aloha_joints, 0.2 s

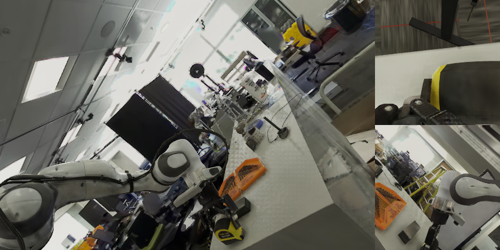R joints 41 23 -26 -111 6 102 -13, 455 125 34, -46 -19 -87, -38 92 0, 84. Camera 236 -531 408, 54 84 -7, 52 -40 -75
[0.718, 0.402, -0.459, -1.946, 0.108, 1.783, -0.224, 0.96]

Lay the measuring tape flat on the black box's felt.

[0.727, 0.325, -0.466, -1.984, 0.095, 1.814, -0.235, 0.50]
